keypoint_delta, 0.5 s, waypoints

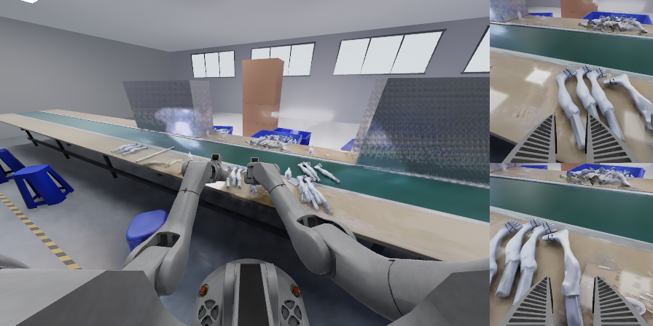R 52 515 770, 3 62 79, 100 0 -4, 61. L -128 484 763, 8 58 81, 100 0 -10, 42. Base. Camera 583, 0 46 89, 100 0 0

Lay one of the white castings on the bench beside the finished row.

R498503501496500501505500501 L500500500505499500496499501 B500500500
